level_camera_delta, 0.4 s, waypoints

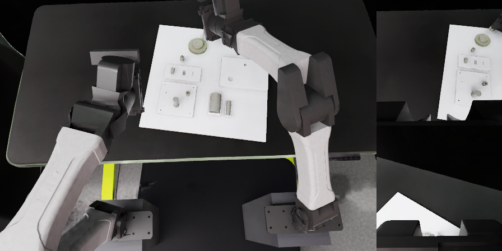R 60 720 590, -33 59 74, 92 0 40, 13. L -146 625 297, -3 71 70, 100 2 3, 25. Camera 786, 0 94 35, 100 0 0

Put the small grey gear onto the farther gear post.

R493510502501500501487 L500500500500500500501
